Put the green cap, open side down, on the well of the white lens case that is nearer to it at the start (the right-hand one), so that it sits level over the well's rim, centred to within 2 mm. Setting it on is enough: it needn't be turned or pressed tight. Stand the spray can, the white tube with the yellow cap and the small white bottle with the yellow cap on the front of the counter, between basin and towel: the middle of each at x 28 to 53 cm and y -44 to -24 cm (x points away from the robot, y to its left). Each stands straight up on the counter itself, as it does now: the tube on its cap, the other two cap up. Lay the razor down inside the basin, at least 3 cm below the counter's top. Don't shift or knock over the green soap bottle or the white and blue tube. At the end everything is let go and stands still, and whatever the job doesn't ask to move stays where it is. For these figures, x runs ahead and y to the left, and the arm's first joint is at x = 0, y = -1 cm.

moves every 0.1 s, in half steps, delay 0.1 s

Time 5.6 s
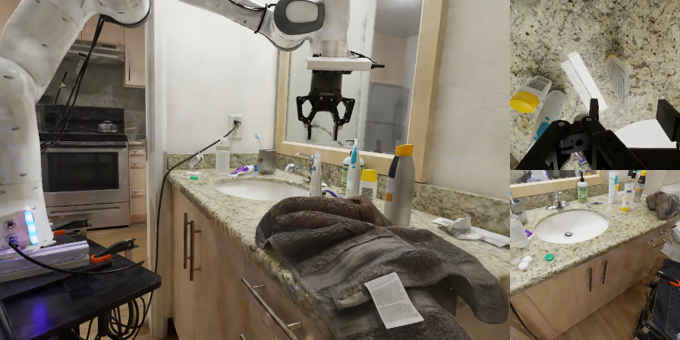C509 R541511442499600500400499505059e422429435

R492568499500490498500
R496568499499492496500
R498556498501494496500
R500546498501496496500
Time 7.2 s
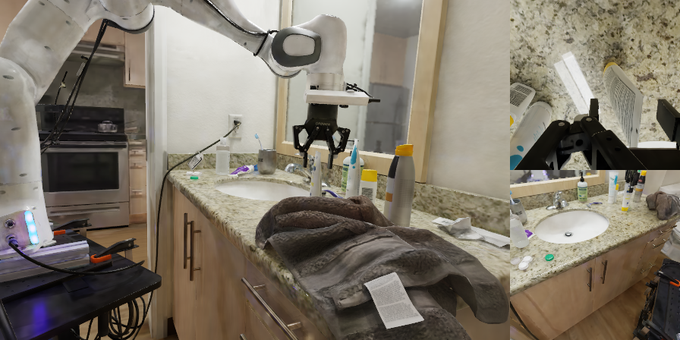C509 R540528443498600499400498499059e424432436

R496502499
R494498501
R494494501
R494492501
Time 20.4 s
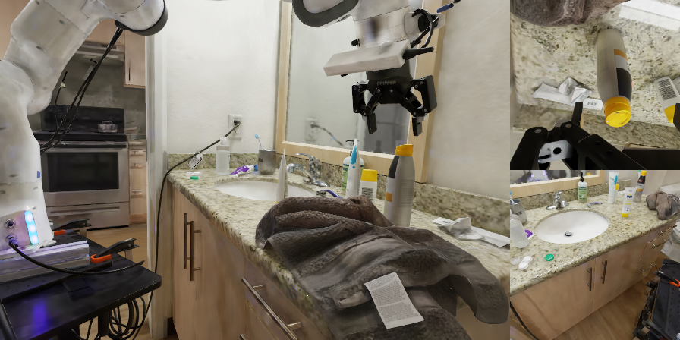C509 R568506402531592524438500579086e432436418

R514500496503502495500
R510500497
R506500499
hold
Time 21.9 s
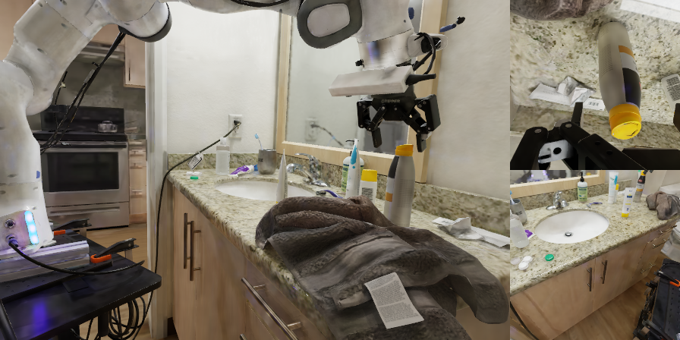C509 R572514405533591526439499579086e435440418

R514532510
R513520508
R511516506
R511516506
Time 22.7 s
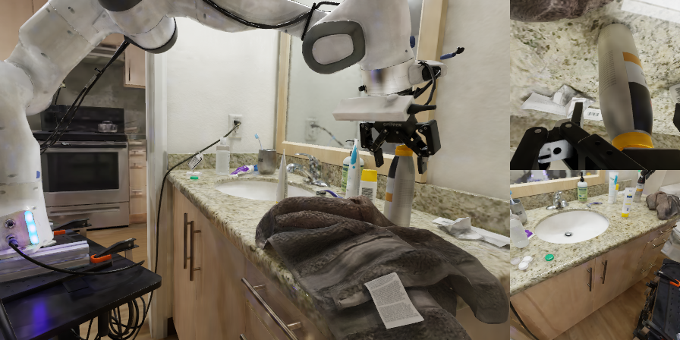C509 R576524408532591525439499580086e439446419

R509514505
R507508503
R506502501
hold
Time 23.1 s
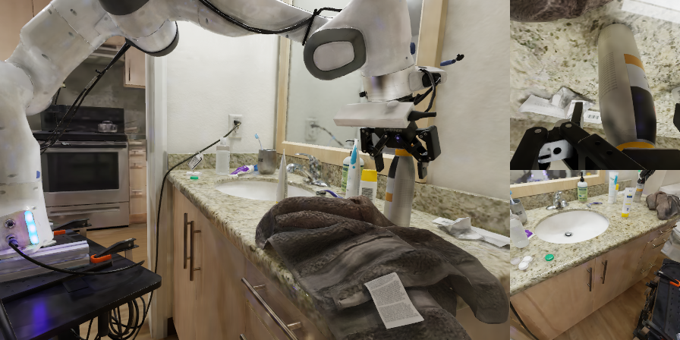C509 R576526408532591525439500580086e440447419

hold
hold
hold
hold
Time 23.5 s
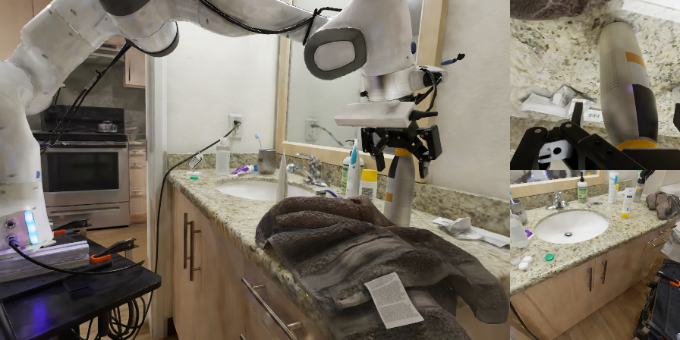C509 R577526408533591525439500580086e440447419

hold
hold
R498500500500500500460
R498500500500500500460
R498500500500500500460
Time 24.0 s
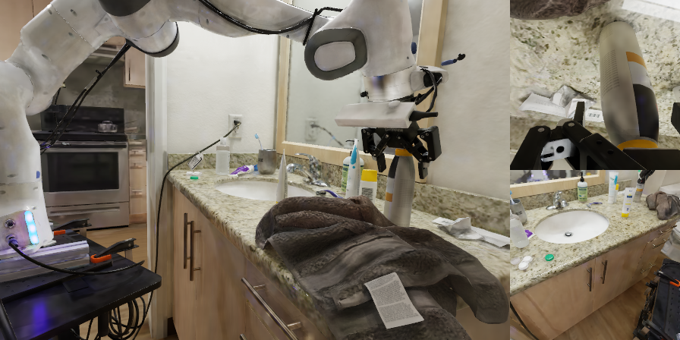C509 R577526408533591526439500580073e440447419

R498500500500500500460
R498500500500500500460
R498500500500500500460
R498500500500500500460
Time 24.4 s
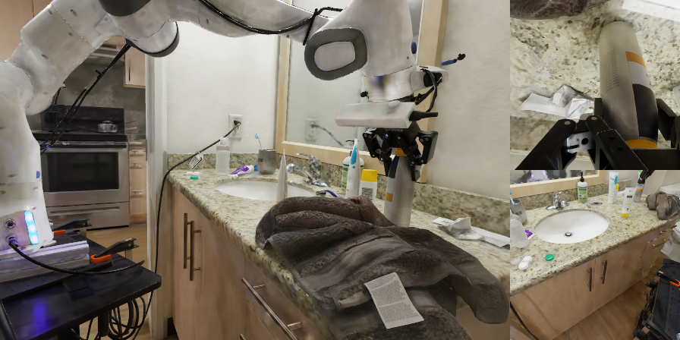C509 R577526408533591526439500580052e440447419

R498500500500500500460
R498500500500500500460
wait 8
R496478501
R496454501
R473442506
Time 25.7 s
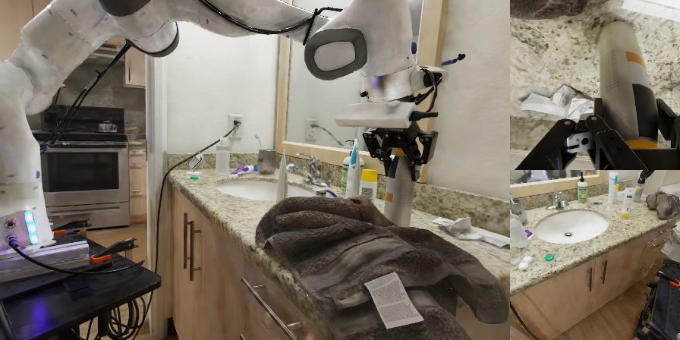C509 R577525408533591526439500580052e439446419

R449434510
R418442517
R394456520
R380468520
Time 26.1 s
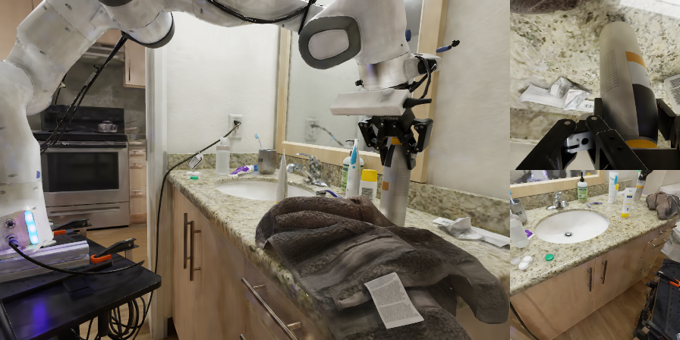C509 R574519410534590527439499580052e436441420

R397478516
R393480514
R390480511
R382480510
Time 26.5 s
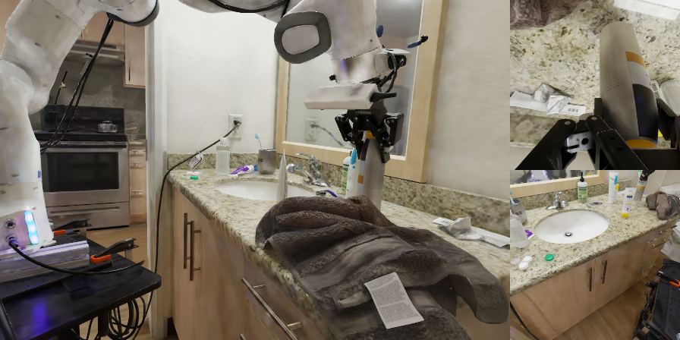C509 R562518413534590528440498580052e426430422

R404480507
R400478509
R398478509
R388478511
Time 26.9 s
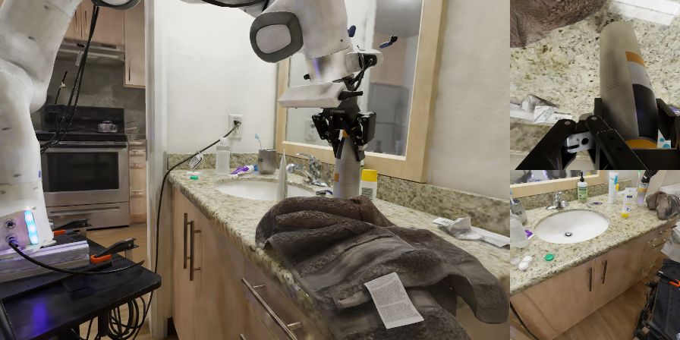C509 R550518416533590527440498580052e417422422

R408478508
R404476509
R402476509
R394476510
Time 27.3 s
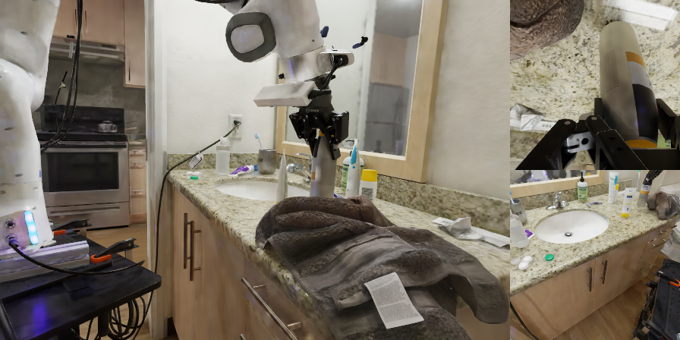C509 R538518418533591527439499579052e407416421

R414476507
R410476510
R408476510
R401478511
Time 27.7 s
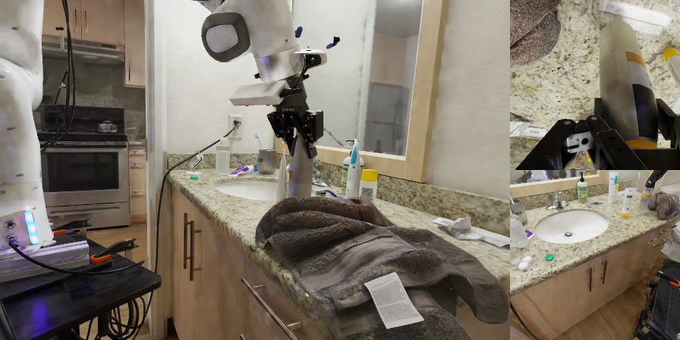C509 R526518421532591527438499578052e397412418

R421476510
R417476513
R415476513
R417480513
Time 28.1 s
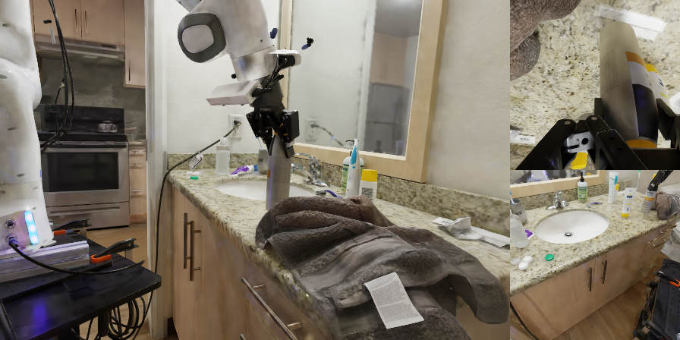C509 R514518423532591526438499578052e387409414

R423488514
R435494512
R453496509
R472502504
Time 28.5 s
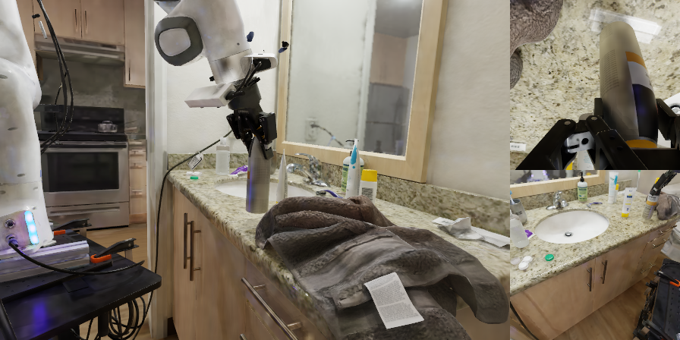C509 R503520425532591526438499578052e379407411

R490504502
R500504500
R506502499
R512502498
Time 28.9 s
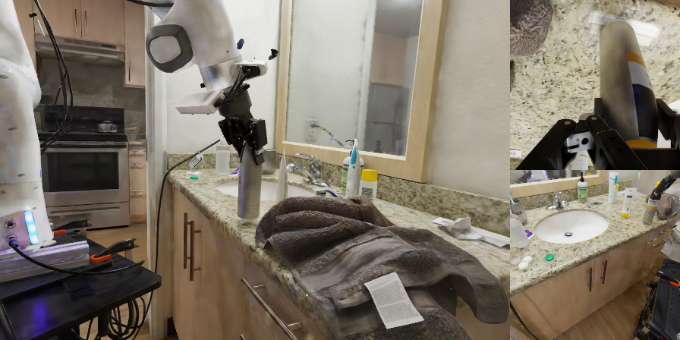C509 R499524425532591525438499579052e377407410

R514504498
R516506498
R517506495
R517500493
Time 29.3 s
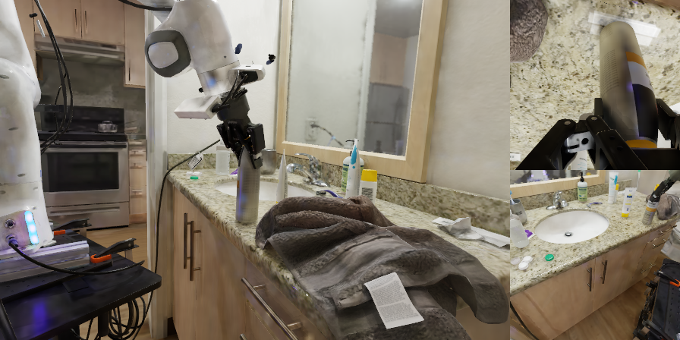C509 R498525426532591526439499579052e378407410

R517496493
R517496491
R515496494
R515496494
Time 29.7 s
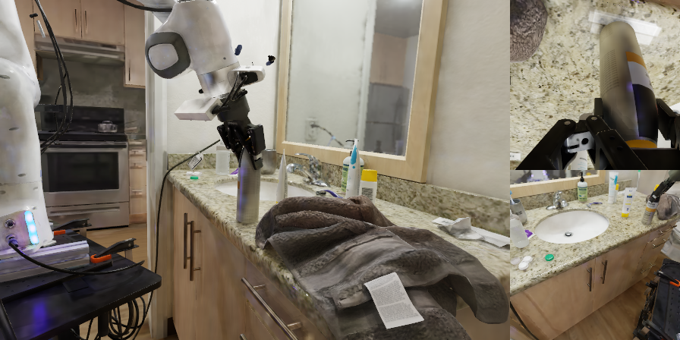C509 R499526426532591526439499579052e378407411

R515496494
R514496496
R512496496
R508496499
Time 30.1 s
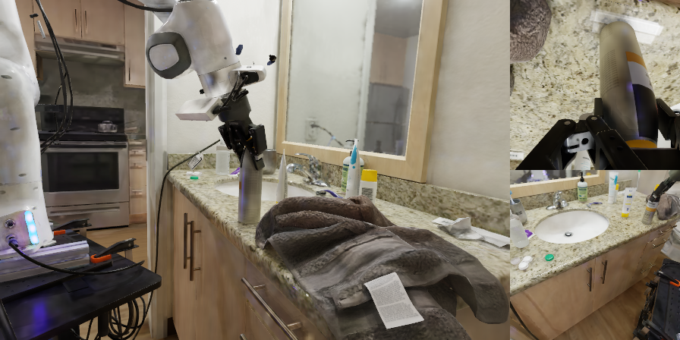C509 R500526425533591525439500580052e379407411

R504496501
R502496502
R500496502
R498496502
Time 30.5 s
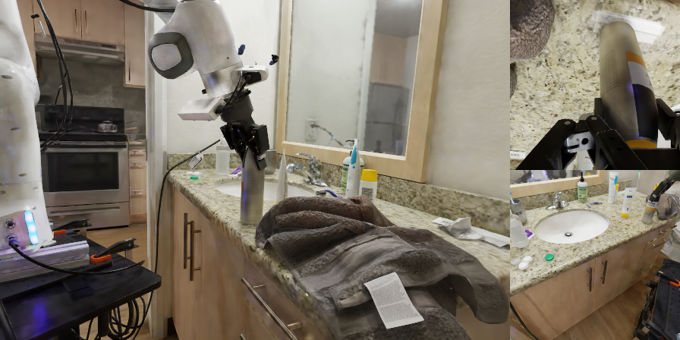C509 R501526425533591525440500580052e380407411

R498496502
R498498502
R498498502
R496498503
R496498503
R496498503
R496498503
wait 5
R498498502502498500533
R498498500500498500533
R498498500500500500533
R496500501500500500525
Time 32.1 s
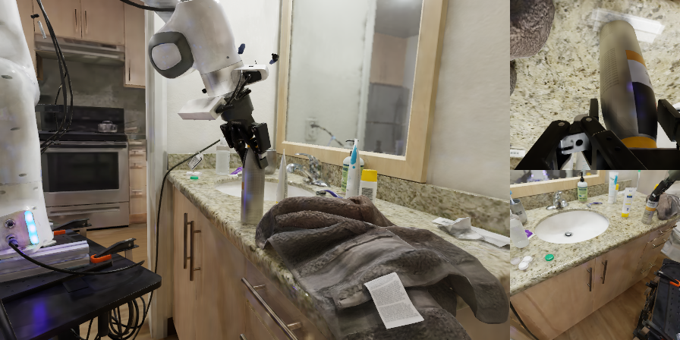C509 R501525425534591526439500579064e380407411

R496504499500500500516
R496508499500500502507
R496508499
R496508499
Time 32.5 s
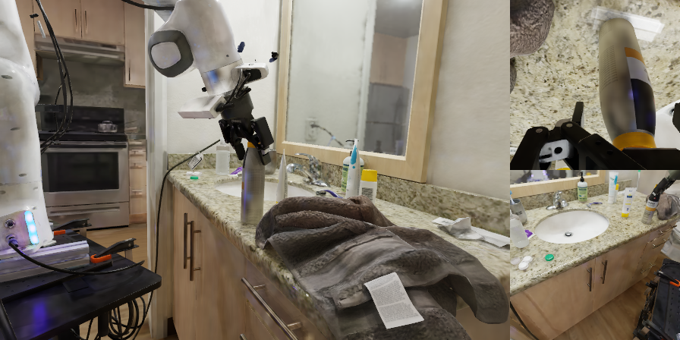C509 R501525425534591526439500579085e379407411

R497506496
R499504496
R502502498
R504502497
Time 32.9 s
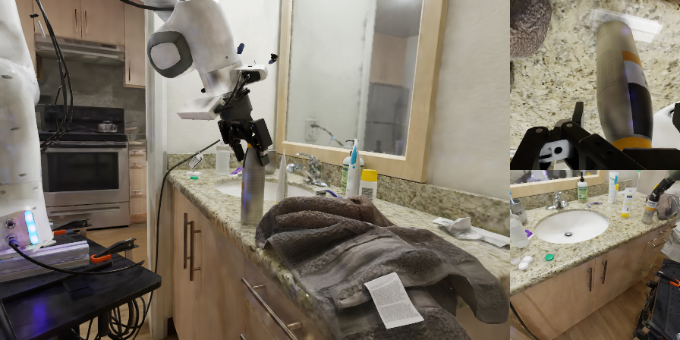C509 R500525425533591526439499579085e379407411

R504502497
R504502497
R504502497
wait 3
R493472491
R481444483
R474420478498502500500
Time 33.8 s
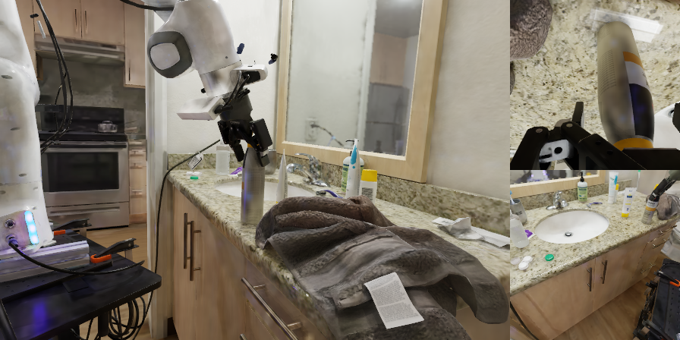C509 R500525425533591526439500579085e378407410

R466402475500506502500
R480398487503516506500
R496402501502526510500
R530424512502534514500
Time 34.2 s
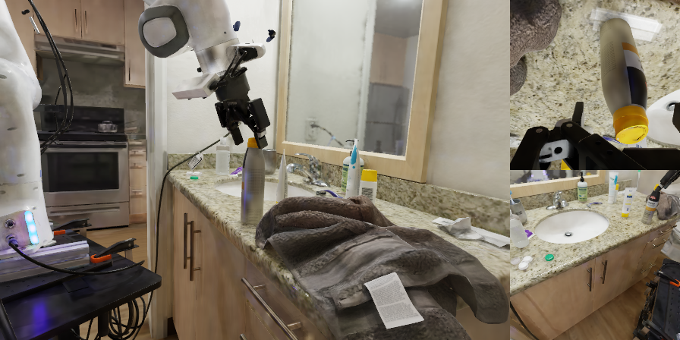C509 R499512422533591526443498582085e371407407

R559444517501540518500
R556470510498532516500
R573496501497534519500
R584514493497536521500
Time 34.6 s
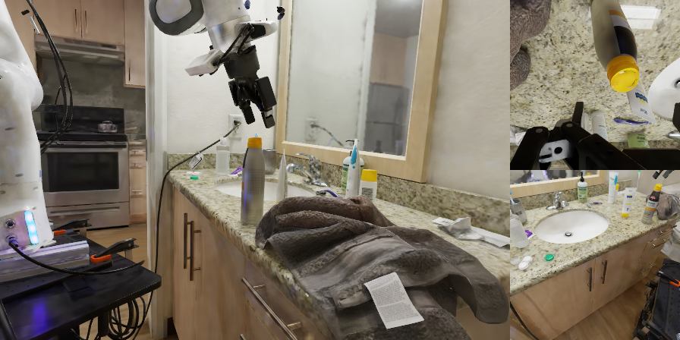C509 R505504426533591525454492589085e371407409

R585520489497536521500
R594524490499538520500
R600526493501540520500
R594524496503538520500
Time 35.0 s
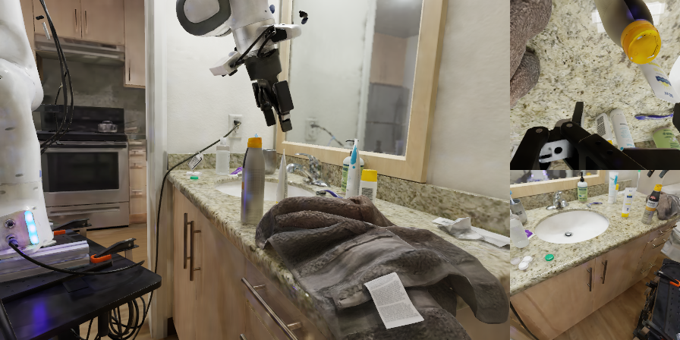C509 R517506425529594520472488595085e385408414

R599524499507538519500
R603526500509540519500
R595522502509538517500
R599524499509538517500
